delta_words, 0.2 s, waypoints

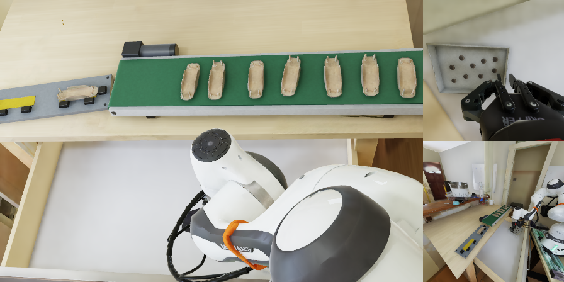R -118 1007 377, 0 100 -2, -93 1 36, 27. Camera 848, -15 85 50, 98 17 0

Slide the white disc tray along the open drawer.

R left 2 down 24 away 8 tipaway 1 cw 2 close 1
